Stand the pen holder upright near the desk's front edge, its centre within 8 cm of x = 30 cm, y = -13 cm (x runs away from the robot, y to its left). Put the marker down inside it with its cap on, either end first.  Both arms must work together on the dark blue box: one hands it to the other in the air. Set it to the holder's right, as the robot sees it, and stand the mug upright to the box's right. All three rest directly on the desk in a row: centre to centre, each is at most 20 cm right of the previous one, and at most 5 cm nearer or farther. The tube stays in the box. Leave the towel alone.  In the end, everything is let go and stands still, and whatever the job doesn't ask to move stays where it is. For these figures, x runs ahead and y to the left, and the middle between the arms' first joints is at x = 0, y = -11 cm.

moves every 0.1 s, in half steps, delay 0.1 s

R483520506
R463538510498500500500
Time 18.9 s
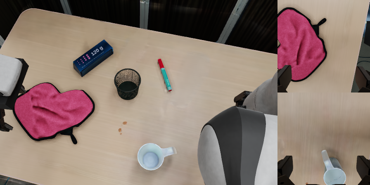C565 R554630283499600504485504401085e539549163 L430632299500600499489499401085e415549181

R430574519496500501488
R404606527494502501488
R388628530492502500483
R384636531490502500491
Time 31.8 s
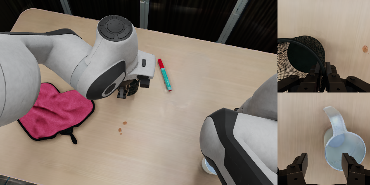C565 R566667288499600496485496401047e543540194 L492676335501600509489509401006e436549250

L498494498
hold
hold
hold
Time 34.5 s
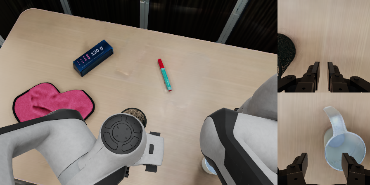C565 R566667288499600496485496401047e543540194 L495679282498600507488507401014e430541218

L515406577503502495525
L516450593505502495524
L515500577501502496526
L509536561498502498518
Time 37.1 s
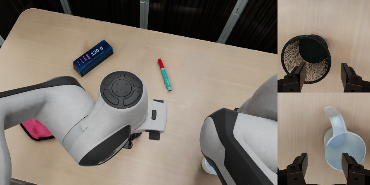C565 R566667288499600496485496401047e543540194 L497670299501600510487510401047e431541223

L497500497
L497502497
L497502495
L495502497
L490532494
L488560490
L490588494
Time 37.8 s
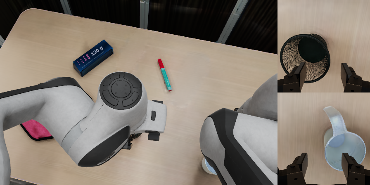C565 R566667288499600496485496401047e543540194 L497671298501600510487510401047e431541223

L498606498
L505598505
L508580509
L511554512
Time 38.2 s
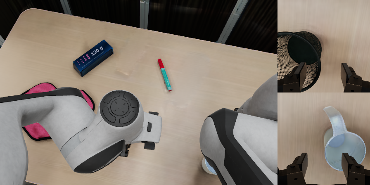C565 R566667288499600496485496401047e543540194 L494682296499599510487510401047e433542230

L511532514
L512518516497500497460
L512510516499500496460
L512510518499500496460
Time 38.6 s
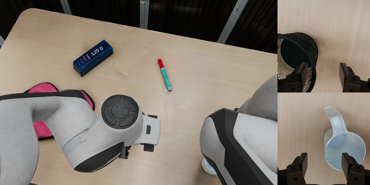C565 R566667288499600496485496401047e543540194 L494687296500600509487509401034e435544235

L512510518499500496466
L512510516500500498474
L511510514500500498484
L510494510498500498492
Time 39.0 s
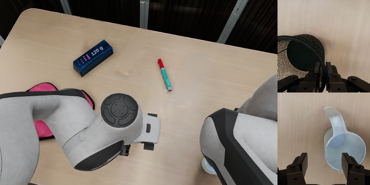C565 R566667288499600496485496401047e543540194 L495687297500600510487510401006e435544235

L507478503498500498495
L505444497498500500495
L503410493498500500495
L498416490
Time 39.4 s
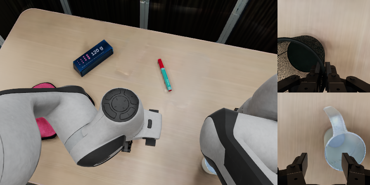C565 R566667288499600496485496401047e543540194 L496685299502600509488509401005e435544235

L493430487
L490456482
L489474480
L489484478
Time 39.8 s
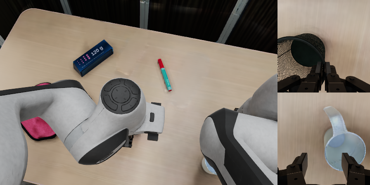C565 R566667288499600496485496401047e543540194 L497677301502599511489511401001e433542229

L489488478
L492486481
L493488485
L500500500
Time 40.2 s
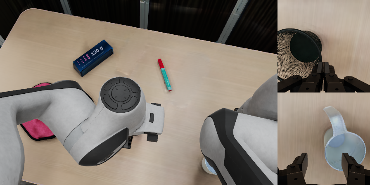C565 R566667288499600496485496401047e543540194 L496676299501600509488509401001e433542228

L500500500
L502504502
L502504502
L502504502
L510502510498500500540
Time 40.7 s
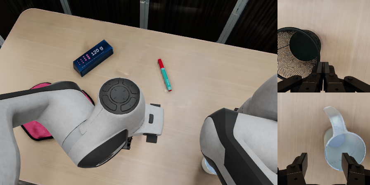C565 R566667288499600496485496401047e543540194 L496675298501600509488509401001e432542226

L516502517498500500540
L521502522498500500540
L524502526498500500534
L522526524496500501526
